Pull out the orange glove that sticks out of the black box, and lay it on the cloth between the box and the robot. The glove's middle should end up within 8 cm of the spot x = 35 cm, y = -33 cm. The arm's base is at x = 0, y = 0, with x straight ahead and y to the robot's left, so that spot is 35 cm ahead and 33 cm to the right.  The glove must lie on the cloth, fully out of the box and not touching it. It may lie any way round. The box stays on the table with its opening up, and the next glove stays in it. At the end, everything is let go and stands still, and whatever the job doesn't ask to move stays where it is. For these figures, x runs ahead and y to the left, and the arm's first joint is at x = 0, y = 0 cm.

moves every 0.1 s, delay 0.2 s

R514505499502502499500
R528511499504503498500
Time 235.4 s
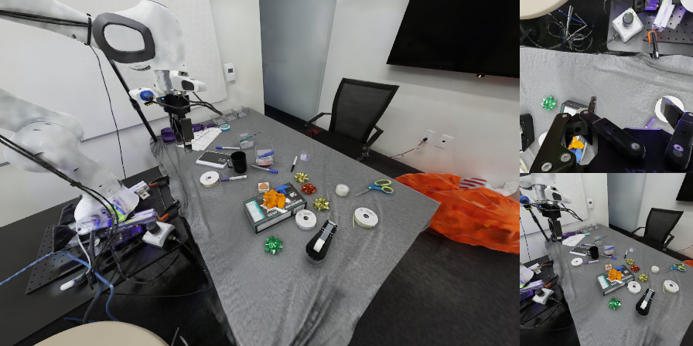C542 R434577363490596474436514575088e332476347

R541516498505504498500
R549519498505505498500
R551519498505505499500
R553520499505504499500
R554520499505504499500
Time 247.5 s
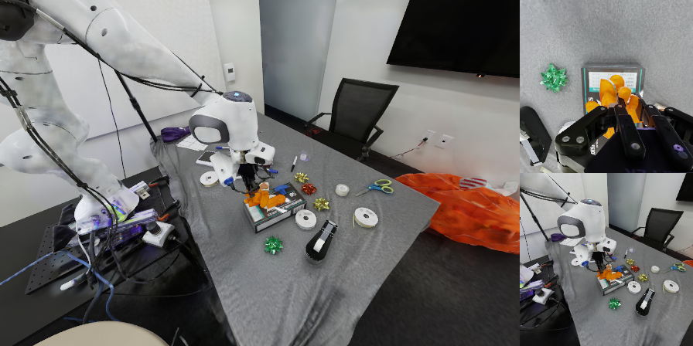C542 R483621352499600499458501591020e387488364

R451498490501497499490
R451504490502497499490
R452509491502497499490
R450515489502497499490
R458512491502497499490
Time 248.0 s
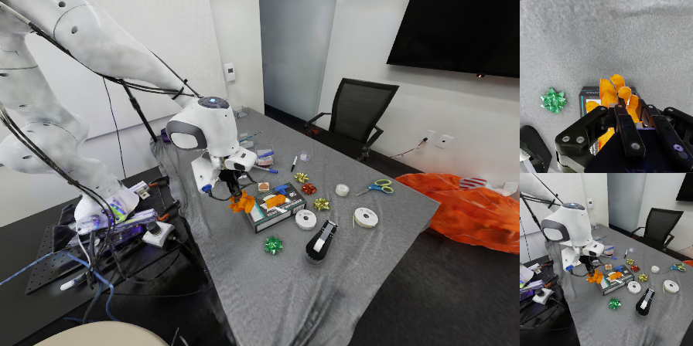C542 R471623347499600499458501591020e380484361

R463519492502497499490
R468525493502497499490
R470531494502498499490
R475529496502498499490
R482530498
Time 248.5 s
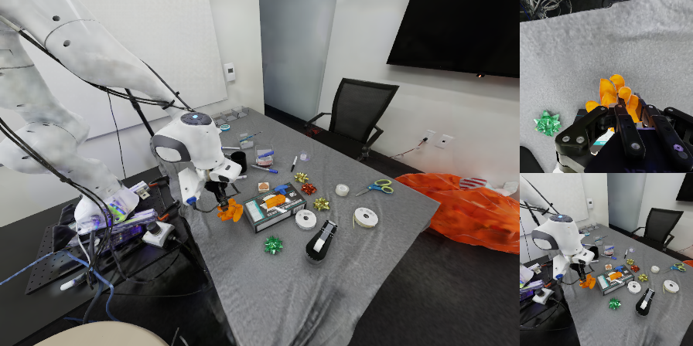C542 R458632343499600498457501590020e379484360

R488528500
R492525500
R493522500
R494519499
R495515499
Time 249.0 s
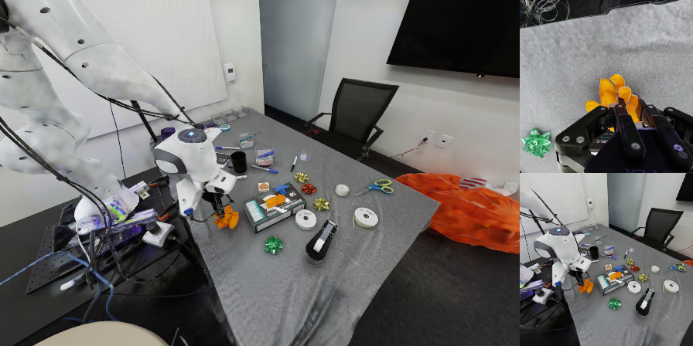C542 R454641343499600498456501590020e384486361

R496512499
R497511499
R497510499
R498510499
R498508499
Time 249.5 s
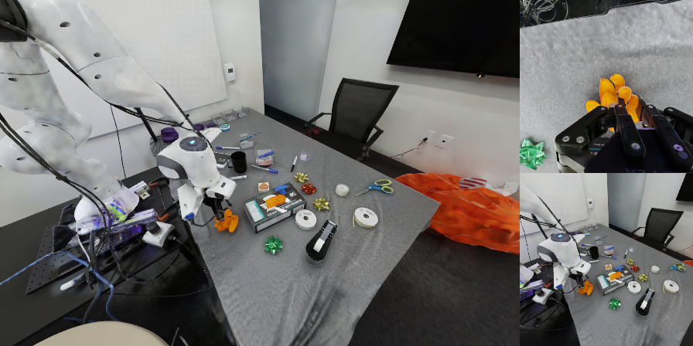C542 R453646343499600498456501590020e389489361

R499505499
R499502499
hold
hold
hold
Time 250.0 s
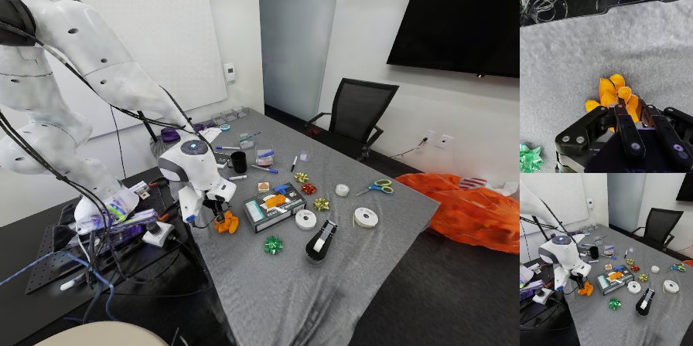C542 R453649342499600498456501590020e390490361

R498500500
R498500500
R498500500
R498500501
R498499501
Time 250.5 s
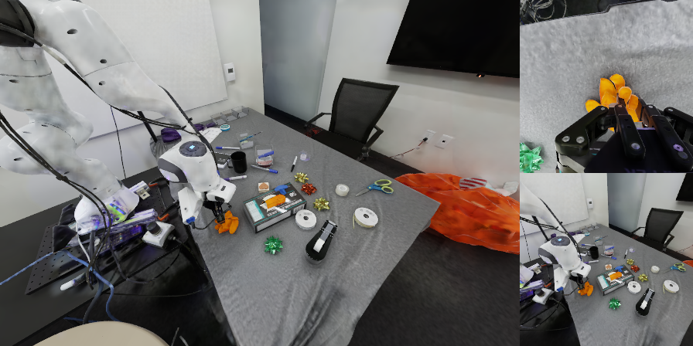C542 R453649342500600500455500589020e391491360

R498499501
R498499501
R498499500
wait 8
R499499501500500500540
R499499501500500500540
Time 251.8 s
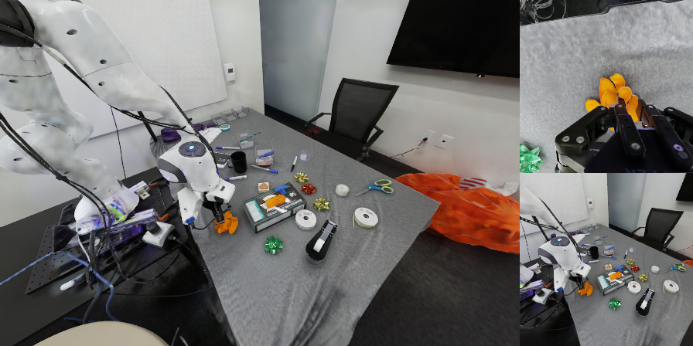C542 R453649342500600500455500589020e390490360

R499498500500500500540
R500497500500500500540
R500486500500500500540
R500476500500500500538
R499458500500500501528
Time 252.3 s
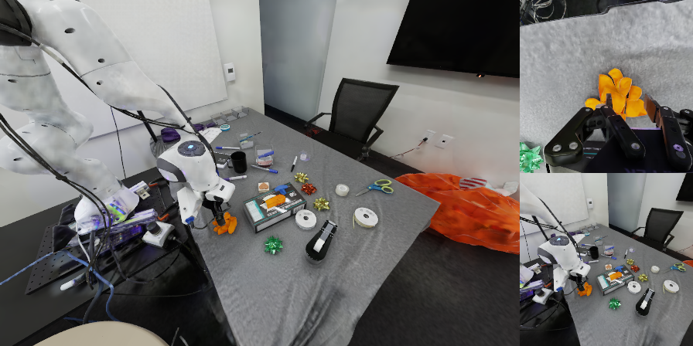C542 R453648342500600500455500589055e389489360

R497443501500500501519
R495435502500501502509
R493433502
R492452502
R492472501
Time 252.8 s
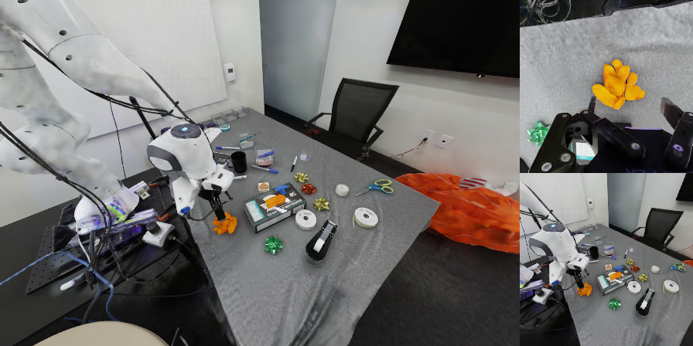C542 R455633342501600500454501589088e379483359

R492489499
R494500498499502502500
R496503497498501503500
R498502497
R501501497
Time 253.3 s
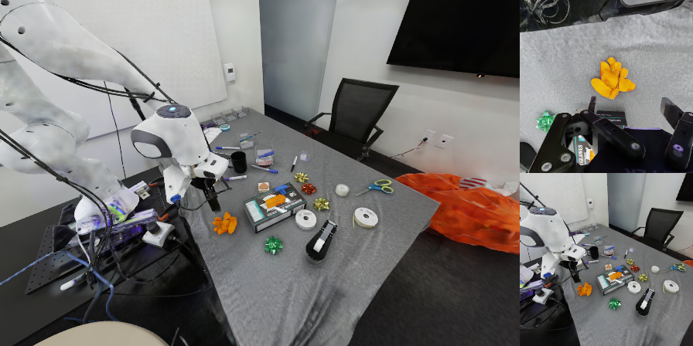C542 R453623343501600501455499589088e367479356

R503500498
R504500498
R504500498
R504500498
R503501499
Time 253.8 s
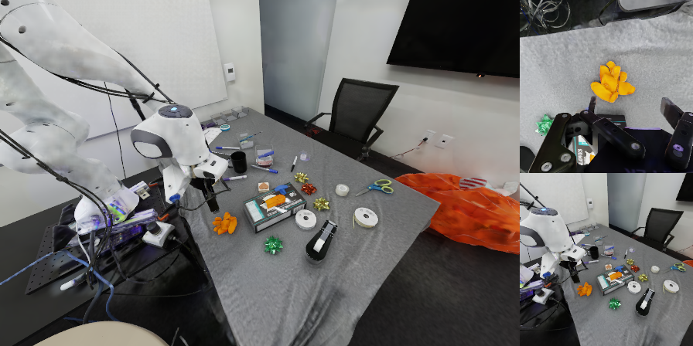C542 R452623343500600500455500589088e367479356

R502501499
hold
hold
hold
hold
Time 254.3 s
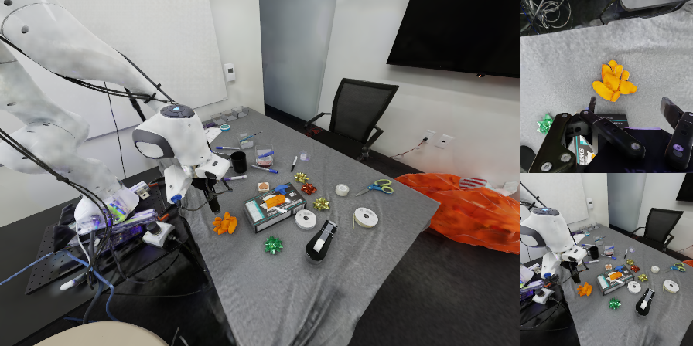C542 R453624342499600500455500589088e368479356

hold
hold
hold
hold
hold
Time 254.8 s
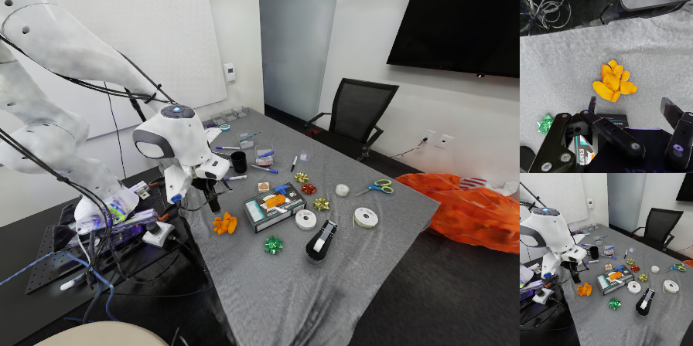C542 R453624342499600500455500589088e368479356

hold
hold
hold
hold
hold
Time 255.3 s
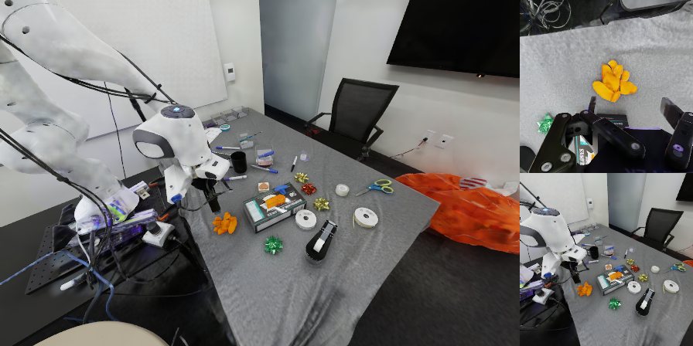C542 R453624342499600500455500589088e368479356

hold
hold
hold
hold
hold
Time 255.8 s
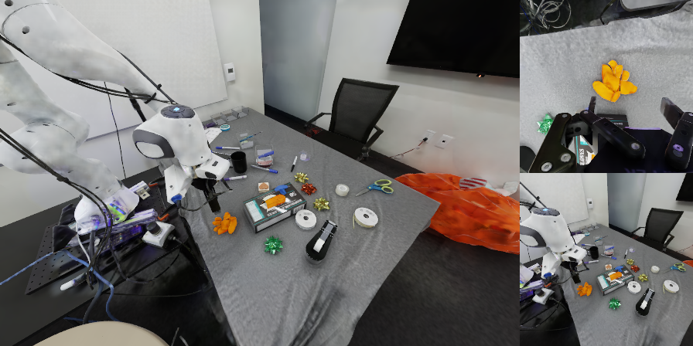C542 R453624342499600500455500589088e368479356

done
